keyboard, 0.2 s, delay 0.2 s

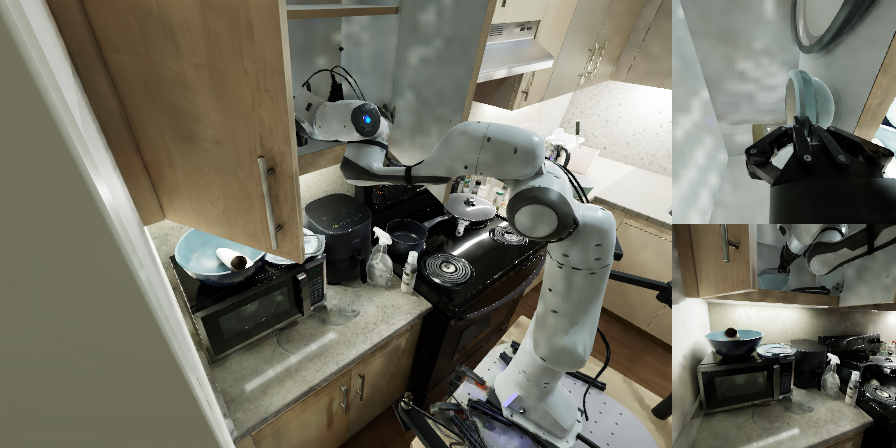R -151 303 925, -64 25 73, 17 97 -19, 12. Camera 1061, 0 58 81, 100 0 0

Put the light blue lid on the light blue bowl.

> d5 r2 s7 z11
